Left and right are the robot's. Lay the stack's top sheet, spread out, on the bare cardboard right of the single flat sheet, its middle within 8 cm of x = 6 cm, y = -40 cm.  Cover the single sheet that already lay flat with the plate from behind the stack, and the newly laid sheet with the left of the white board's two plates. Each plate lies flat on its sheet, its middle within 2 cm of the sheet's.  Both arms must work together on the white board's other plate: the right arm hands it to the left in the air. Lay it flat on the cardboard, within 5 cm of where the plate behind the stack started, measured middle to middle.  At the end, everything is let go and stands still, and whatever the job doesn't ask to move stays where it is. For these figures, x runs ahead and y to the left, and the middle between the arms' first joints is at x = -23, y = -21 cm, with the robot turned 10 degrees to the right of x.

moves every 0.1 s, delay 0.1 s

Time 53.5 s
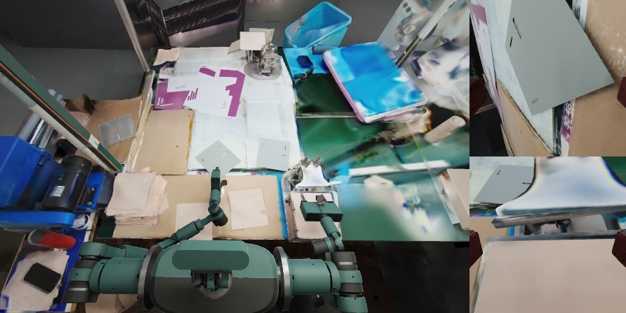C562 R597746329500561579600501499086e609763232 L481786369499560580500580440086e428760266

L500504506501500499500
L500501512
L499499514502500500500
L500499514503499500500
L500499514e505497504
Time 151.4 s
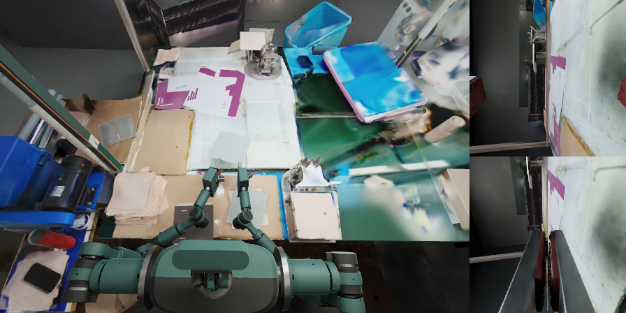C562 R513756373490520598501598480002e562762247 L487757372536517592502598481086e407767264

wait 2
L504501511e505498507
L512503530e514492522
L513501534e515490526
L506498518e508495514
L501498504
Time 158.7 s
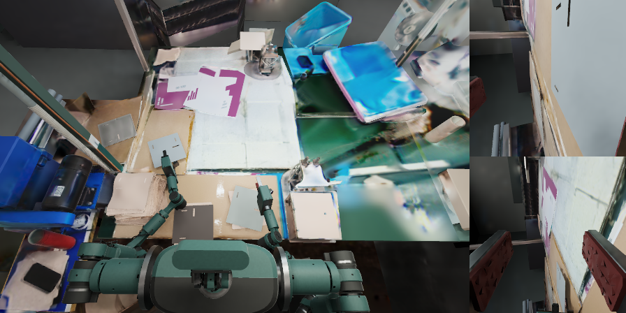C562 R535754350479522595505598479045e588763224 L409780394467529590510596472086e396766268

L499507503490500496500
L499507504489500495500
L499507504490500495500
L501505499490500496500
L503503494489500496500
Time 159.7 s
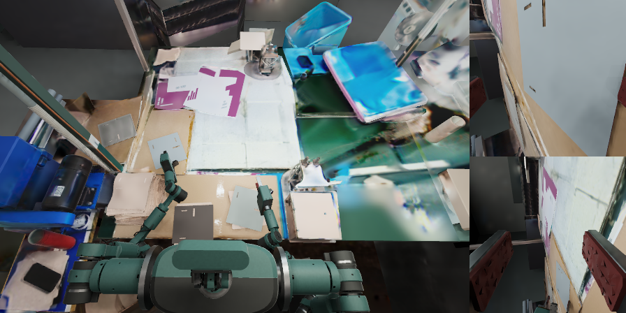C562 R535754350479522595505598479045e588763224 L409783392471553580518585451086e399765272

L502499495
L501500497
L501495497501500501500
L502489495502500501500
L502487494502500501500
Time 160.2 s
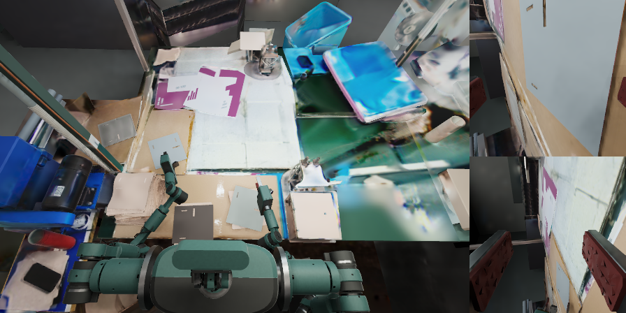C562 R535754350479522595505598479045e588763224 L410780390470551581518586452086e400765270

L501492496
L500498499
hold
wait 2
L501494497e500500499
L503480491500502500500e500501497
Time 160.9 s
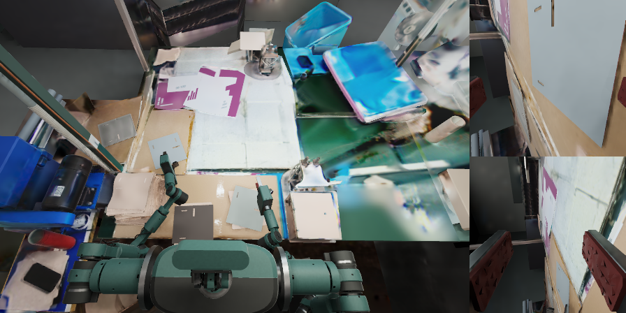C562 R535754350479522595505598479045e588763224 L410777389470550581517586453086e400766269

L506466482500505500500e500502495
L506460474499507500500e499502493
L505462471498508499500e500502494
L504470473498507498500e500502495
L503483482498505498500e500501497
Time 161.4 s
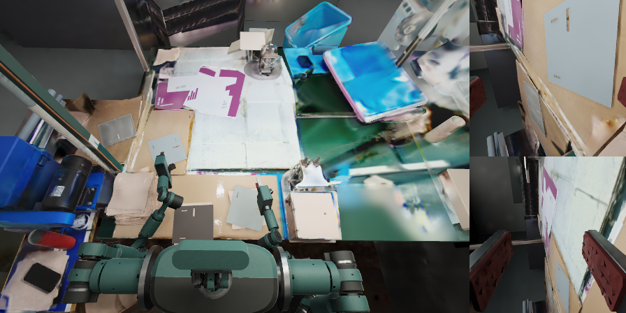C562 R535754350479522595505598479045e588763224 L413758376480552583512586450086e400766267

L501494493e500500499
hold
hold
hold
hold
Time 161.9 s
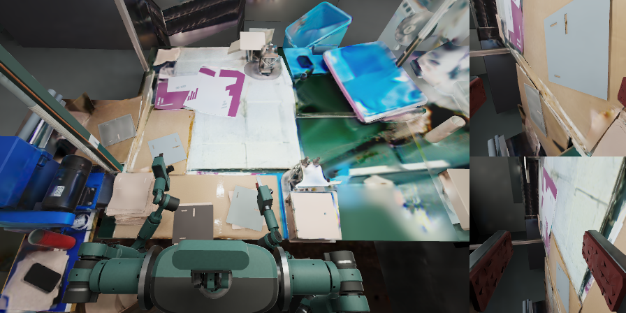C562 R535754350479522595505598479045e588763224 L413756374482553583511585448086e400767266

hold
hold
hold
hold
hold
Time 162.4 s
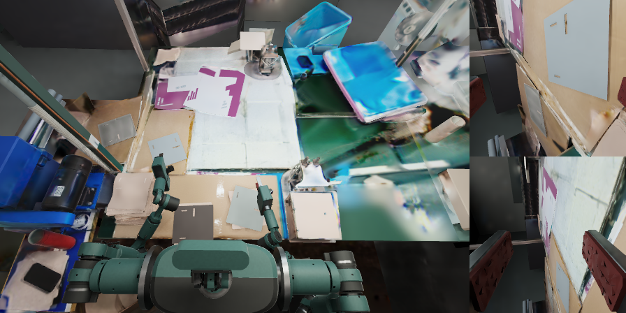C562 R535754350479522595505598479045e588763224 L413756374482553583511585448086e400767266

hold
hold
hold
hold
hold
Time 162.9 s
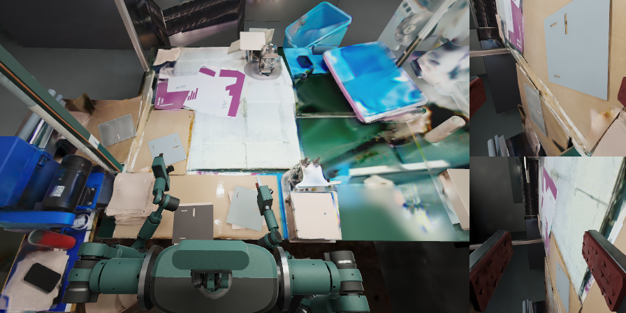C562 R535754350479522595505598479045e588763224 L413756374482553583511585448086e400767266

done
